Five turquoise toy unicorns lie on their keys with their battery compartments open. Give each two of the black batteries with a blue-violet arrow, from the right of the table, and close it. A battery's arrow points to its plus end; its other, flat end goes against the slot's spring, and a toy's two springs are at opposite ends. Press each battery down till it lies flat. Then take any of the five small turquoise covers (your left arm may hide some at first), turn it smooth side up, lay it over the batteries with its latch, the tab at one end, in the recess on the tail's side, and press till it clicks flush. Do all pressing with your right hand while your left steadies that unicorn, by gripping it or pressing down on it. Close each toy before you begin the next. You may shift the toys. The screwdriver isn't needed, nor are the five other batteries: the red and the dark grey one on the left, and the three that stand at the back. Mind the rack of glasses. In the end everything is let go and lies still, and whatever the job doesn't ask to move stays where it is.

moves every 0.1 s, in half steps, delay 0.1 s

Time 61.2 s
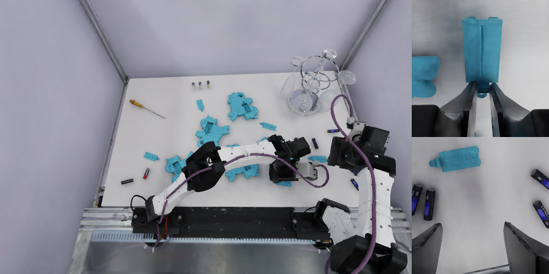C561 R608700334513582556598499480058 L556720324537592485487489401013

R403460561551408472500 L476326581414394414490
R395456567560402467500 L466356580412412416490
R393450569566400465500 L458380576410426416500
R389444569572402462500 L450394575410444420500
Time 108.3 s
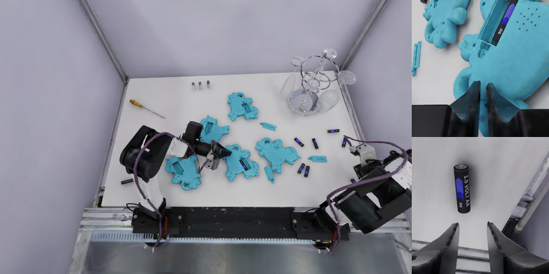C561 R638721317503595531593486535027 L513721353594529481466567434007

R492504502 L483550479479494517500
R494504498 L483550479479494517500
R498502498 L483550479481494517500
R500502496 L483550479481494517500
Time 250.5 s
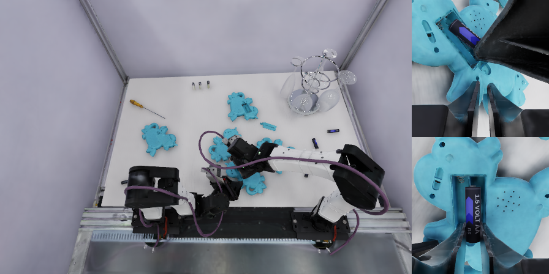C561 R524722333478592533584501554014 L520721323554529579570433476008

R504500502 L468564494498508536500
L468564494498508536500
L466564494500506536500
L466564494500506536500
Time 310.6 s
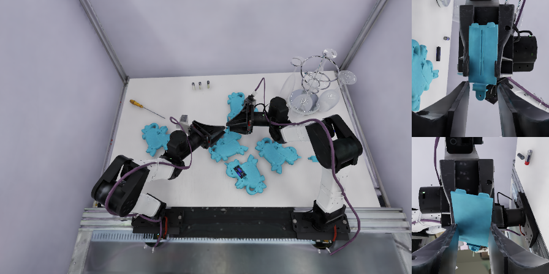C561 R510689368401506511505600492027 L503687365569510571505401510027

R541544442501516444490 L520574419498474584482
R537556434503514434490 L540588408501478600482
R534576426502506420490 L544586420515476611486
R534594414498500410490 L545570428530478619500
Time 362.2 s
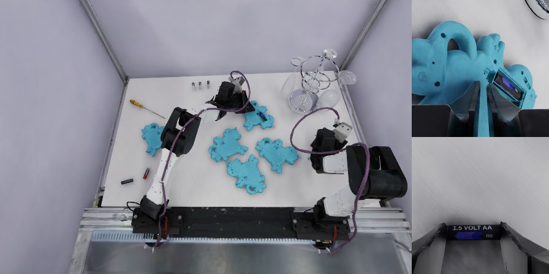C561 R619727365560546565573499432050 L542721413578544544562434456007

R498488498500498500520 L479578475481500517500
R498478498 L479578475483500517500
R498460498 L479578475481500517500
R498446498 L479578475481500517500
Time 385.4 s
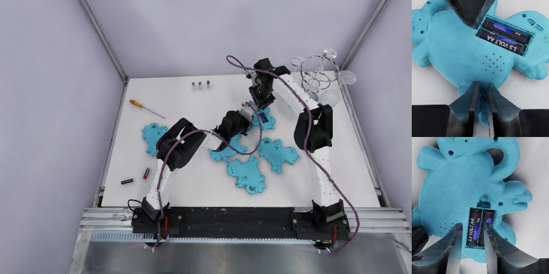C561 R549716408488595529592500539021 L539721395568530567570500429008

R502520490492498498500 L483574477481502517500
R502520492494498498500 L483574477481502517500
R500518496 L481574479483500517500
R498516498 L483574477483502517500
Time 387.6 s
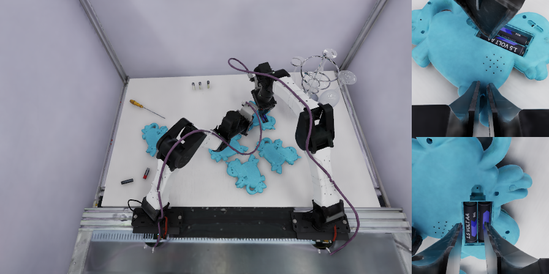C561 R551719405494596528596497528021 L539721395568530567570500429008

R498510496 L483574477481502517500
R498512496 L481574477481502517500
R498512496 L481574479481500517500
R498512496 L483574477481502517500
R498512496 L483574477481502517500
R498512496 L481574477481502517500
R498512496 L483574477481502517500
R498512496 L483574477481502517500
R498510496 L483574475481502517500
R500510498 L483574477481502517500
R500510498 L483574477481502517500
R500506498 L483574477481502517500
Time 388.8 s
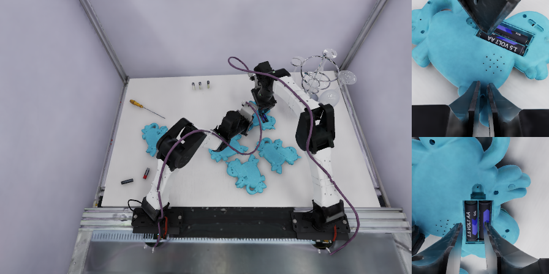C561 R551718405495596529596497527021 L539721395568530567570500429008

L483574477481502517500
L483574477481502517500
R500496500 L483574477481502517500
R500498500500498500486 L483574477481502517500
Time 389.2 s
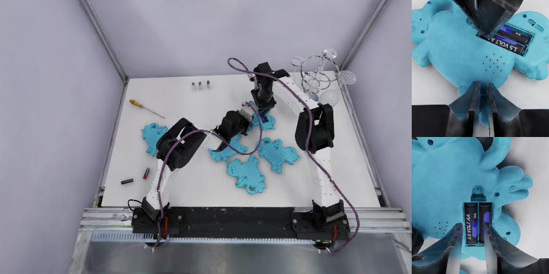C561 R551719405495596528596497527021 L539721395568530567570500429008

R500502498500498500486 L483574477481502517500
R500508498498498500490 L483574477481502517500
R502514498496498498500 L483574475481502517500
R502520496 L483574475481502517500
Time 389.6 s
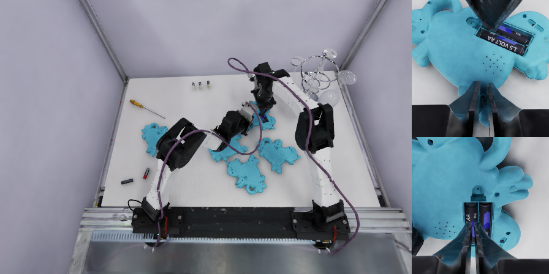C561 R551719405495596528596497527004 L539721395568530567570500429008

R502526496494498498500 L483574477481502517500
R503532488490498496500 L483574477481502517500
R507540480486498495500 L483574477481502517500
R510558465478498493500 L483574477481502517500
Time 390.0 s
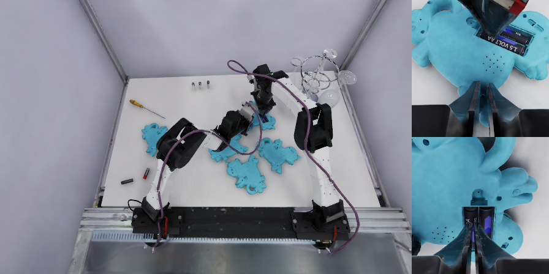C561 R551723404496597525596497527003 L539721395568530567570500429008

R512572457474498491500 L483574477481502517500
R517590443465498490500 L483576477481502519500
R521614429459498488500 L483576477481502519500
R521612429459498488500 L481576477481500519500
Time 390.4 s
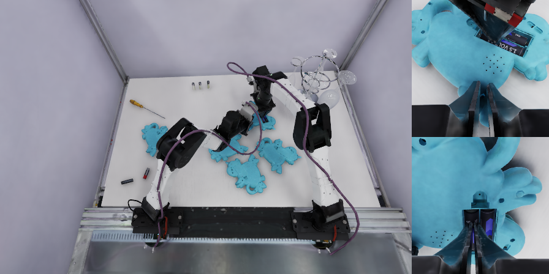C561 R552724403496597523596497528003 L539721395568530567570500429008

R521610431461498488500 L481576477481500517500
R521610431461498488500 L481576477481500517500
R521610431461498488500 L479576477481500519500
R521610431461498488500 L481576477481500519500
R521610431461498488500 L479576479481500519500
R521610431461498488500 L479576477481500517500
R521610431461498488500 L481576477481502517500
R514570451472498491500 L487546485487500513500
R509530470484498495500 L494514492492500506500
R503492488496498498500 L500486498498500502500
R496454508506498502500 L506458506504500496500
R502446492508500504500 L504462504
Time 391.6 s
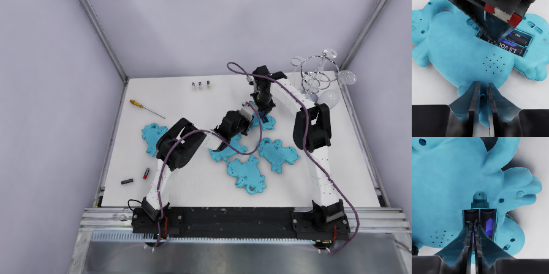C561 R552724403497597523596497528003 L539721395568530567570500429008

R507438476510500504500 L504462504
R517438447508500504500 L504462506
R523426433510500504500 L506462506
R525418431514502505540 L506462506504500496500
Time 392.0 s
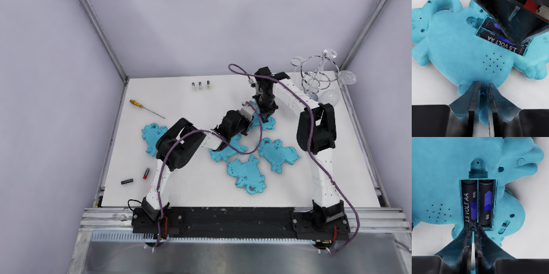C561 R554721396498598520596497528003 L539721395568531566570500429008

R528422427516502505540 L506462506504500496500
R536434416514506505540 L506464506506500496500
R546444410512510505517 L508464508508500494500
R559456399512516505512 L510448502506504496500
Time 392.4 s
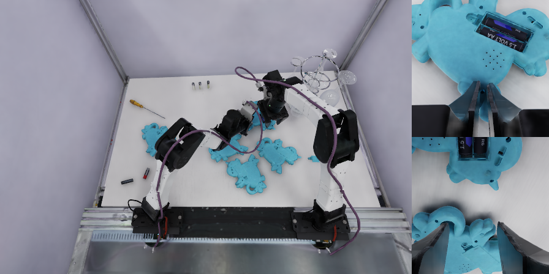C561 R559711382497598522596497528050 L538721394567534566570500429008

R573462392514522505500 L514434495502506500500
R586472380514532505500 L539424472500518506500
R596476377514538503500 L566424451498530510500
R600482375514544503500 L602456417497544516538
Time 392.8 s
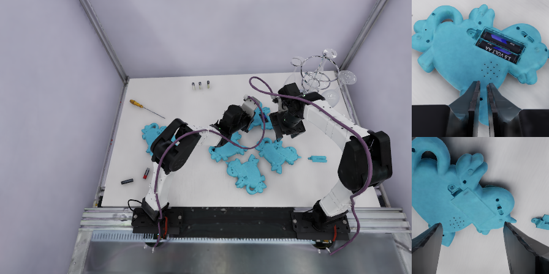C561 R569707361497597524598498520057 L541712394568534565569500427008

R602488373514546501500 L621490394493552522538
R612490382516550501500 L626518382491556526528
R623492390514552499500 L628534382491558526500
R640494415514558497500 L625556386489558529500
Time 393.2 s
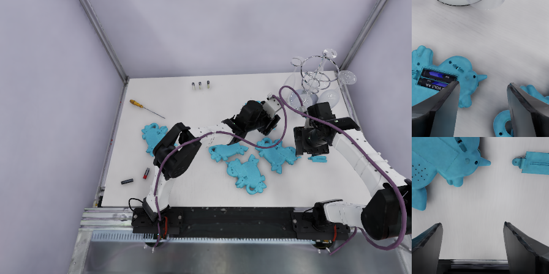C561 R585703342501595532600500497057 L560700380580537548550503413046

R649496433512560497500 L619574386488556533500
R638502455510554498500 L617576386490556533500
R621504470508548498500 L617566386491556528500
R589506482506536498500 L605568399493552522500
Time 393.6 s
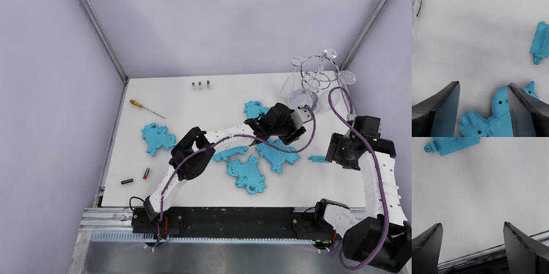C561 R610701331517592536591499459057 L581701365586545525525505403046

R570506491508528498500 L592576409493546520500
R542506500506514498500 L569600433495540516500
R524504507506506498500 L556614449497536514500
R510502510506498498500 L530624466497528512500
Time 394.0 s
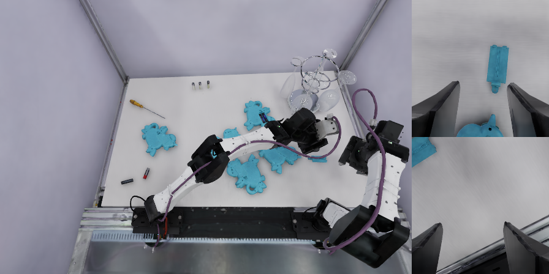C561 R619701328523592533583499445057 L598704353587549507505505400046

R508502510506498498500 L515618481496520510500
R508502510506498498500 L503590486496514508500
R506502510506498498500 L504558490498510504500
R506502508 L506544492500508502500
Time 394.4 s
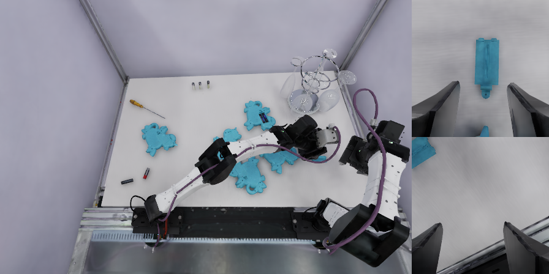C561 R620701329523591534584500445057 L600715350585553500498503400046

R504504504 L506542494500508500500
R502504500 L504542494498506500500
L504542492498506500500
L504540494498506502500
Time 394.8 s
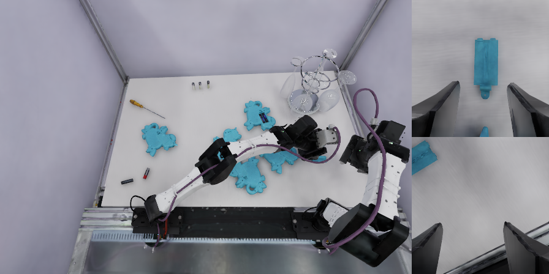C561 R620701330523590536584500446057 L600715350585553499497504400046

L502538494
L500530496
L500506500
L502486502
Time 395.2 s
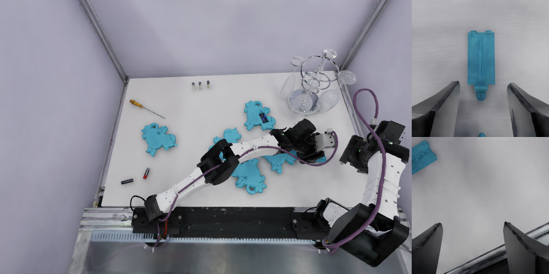C561 R620702330523590536584500446057 L600722349584554497495502400046

L502482502
L502484502
L502484502
L502484502
L502484502
L502484502
L502484502
L502484502
L502486502
L502486502
L502486502
L502486502
L500486502
L502486502
L506486506504500494482
L512490507508500490482
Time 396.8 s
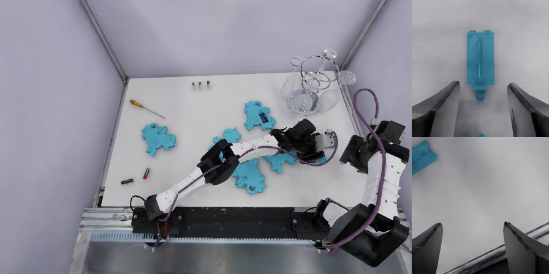C561 R620701330523590536584500446057 L600722349584554496494502400044

L510502508506500490486
L506518506506500494500
L498536502
L496544500
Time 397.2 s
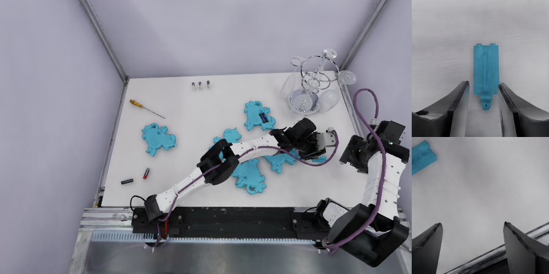C561 R620701330523590536584500446057 L602719350587549498495505400028

L494546498
L494544498
L492546498498500506500
L490546498498500506500
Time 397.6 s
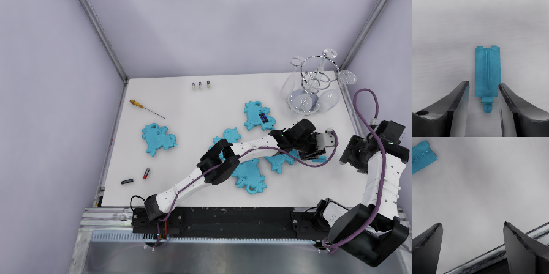C561 R620701330523590536584500446057 L603720350588548498495506400028

L490546498498500508500
L490546496498500508500
L490544496498500508500
L490544496498500508500
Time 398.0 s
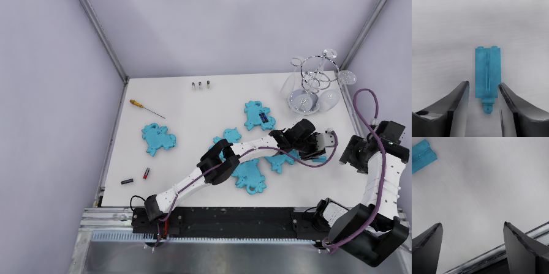C561 R620702329523590536584500446057 L603720350588547498495507400028

L490542496498500508500
L492536498498498506500
L496526500
L498520500
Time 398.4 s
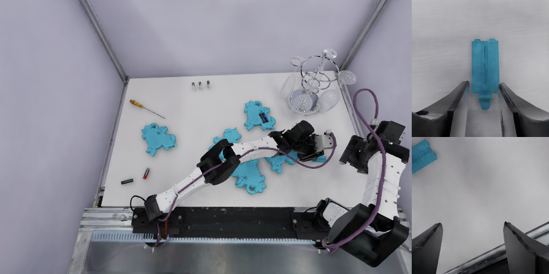C561 R620702329523590536584500446057 L602723350587549498494506400028

L500514502
L500514502
L500514500
L498514500
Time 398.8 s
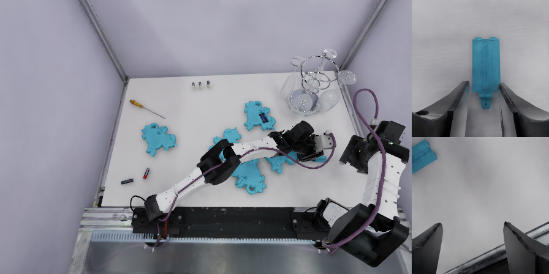C561 R620702329523590536584500446057 L602723350587549499495506400028

L498514498
L498512498
L498508498
L500506498
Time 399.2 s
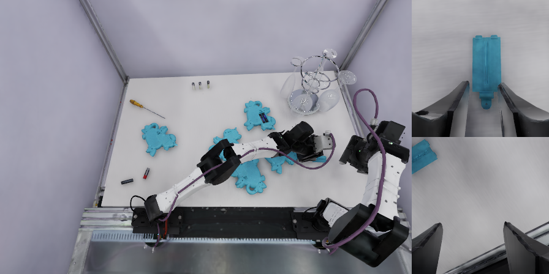C561 R620702329523590536584500446057 L602724350587550499495506400028

hold
hold
hold
hold
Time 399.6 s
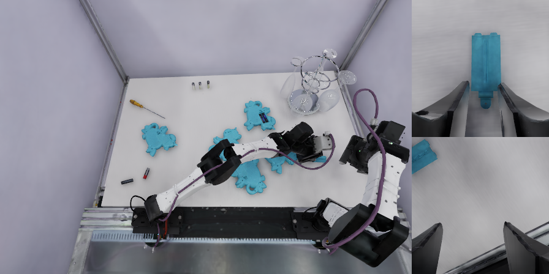C561 R620702329523590536584500446057 L601725350586550499495506400028

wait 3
L494486498498502504500
L490476496496502506500
L492462498496502506518
L498444502498500502518
L502442504500500498514
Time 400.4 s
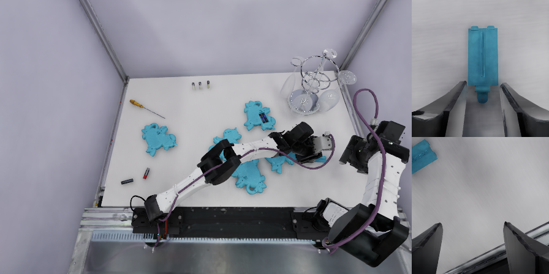C561 R620702329523590536584500446057 L600725350585553498495504400038

L500456504
L498470502
L498468502
L500466504
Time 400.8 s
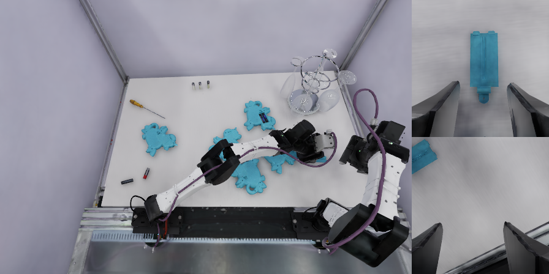C561 R620702329523590536584500446057 L600723350584553498495504400046

L502466504
L502466504
L502468504
L500476502
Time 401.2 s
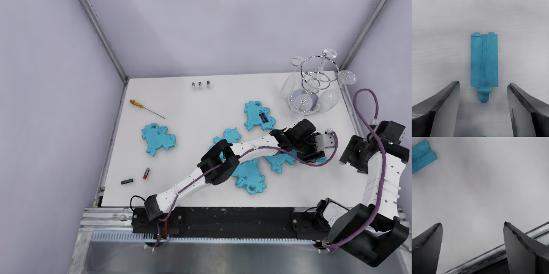C561 R620702329523590536584500446057 L601722350584553498495504400046

L500480500
L502478500
L502478500
L502480500
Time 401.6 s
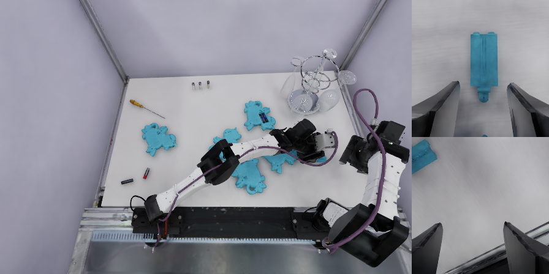C561 R620702329523590536584500446057 L600722350584554498495504400046

L504482500
L502490498
hold
L500504498
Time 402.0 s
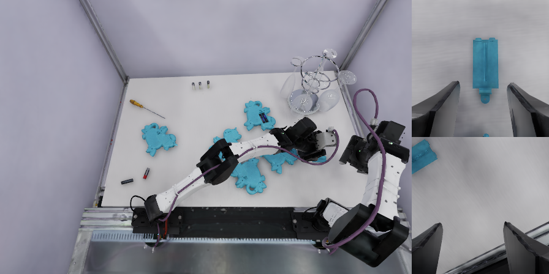C561 R620702329523590536584500446057 L601719350585552498495505400046

L500506500
L500506500
L500506500
L500506498
L500506498
L500506500
L500506500
L500506500
L502516500500500498482
L504528500502500496482
L504536502502500498486
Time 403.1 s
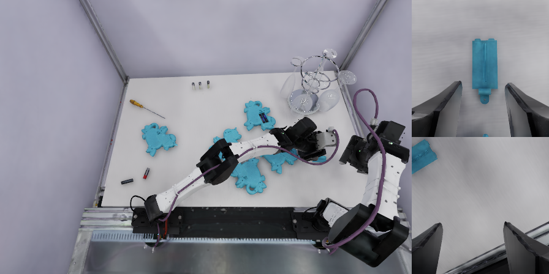C561 R620702329523590536584500446057 L601719350586552498495505400035

L502544500
L502538502
L500546500
L496552500
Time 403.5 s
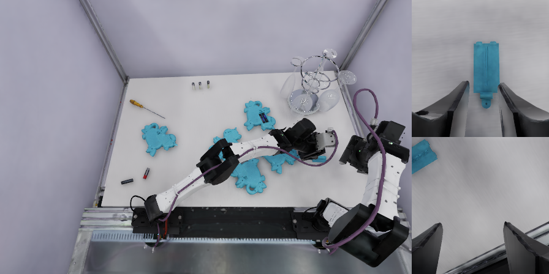C561 R620702329523590536584500446057 L602719350587549498495506400028

L494556498
L496550500
L496548498
L496548498
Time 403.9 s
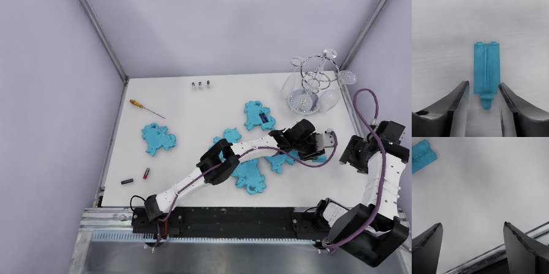C561 R620702329523590536584500446057 L602720350587549499495506400028

L494548498
L494550498498500506500
L494550498498500506500
L494548498498500506500
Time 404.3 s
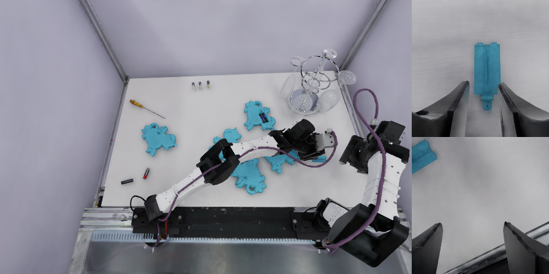C561 R620702329523590536584500446057 L602721350587549499495506400028

L494542498498500506500
L496532498
L498518498
hold
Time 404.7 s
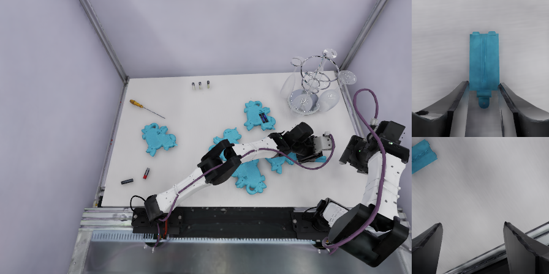C561 R620702329523590536584500446057 L601726350586551498495505400028

L500494502
L500494502
L500494502
L500494502
L500494502
L500494502
L500494500
L500494500
L500494502
L500494502
L502492502
L502492500
L502492502
L500492502
L500492502500500498472
L502492502500500498472
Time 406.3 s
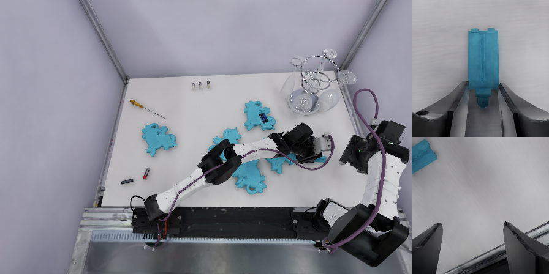C561 R620702329523590536584500446057 L601727350586551498495505400023

L502494500500500498483
L502494500500500500488
L502494500500500500488
L500494500500500500488
R494478502502494500500 L500470500498498498490
R488456503502486500500 L500448500496496500490
R469436516516460497500 L492402506480480491490
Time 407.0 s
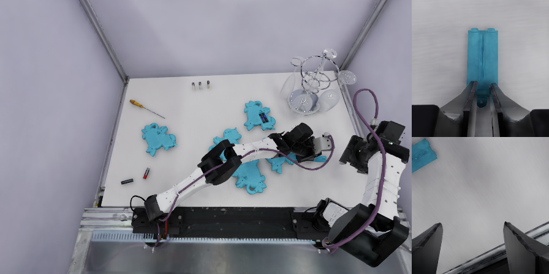C561 R620701329522591536584500446057 L601727350586551498495505400013

R454418532532436490500 L487358511465464482490
R428424546545416484500 L455332520449448470490
R409434555551404479500 L427328530438438463490
R395448561553398477500 L394362543430432457490
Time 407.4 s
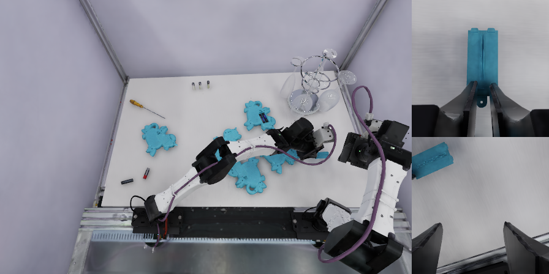C561 R614692332515584553595502469057 L597713348588548502508490401013

R393468563555398475500 L377394558424428454490
R393476563557400471500 L361426561420430452490
R393472565563400469500 L355438557417432448490
R391460567572402466500 L352436553417436442490
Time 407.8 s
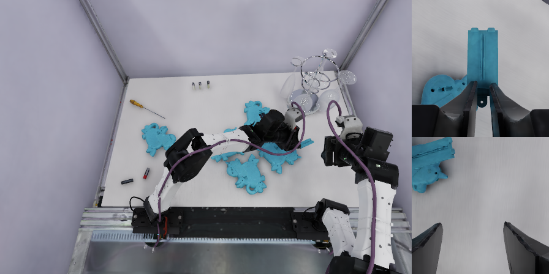C561 R598689338492568573598494516057 L575700354591538518535454419013

R391454569578402466500 L352426549419438436490
R387448568584404466500 L352420549423442432490
R385442566588404466500 L350420545424446428490
R383434560597406467500 L350428543426452425490
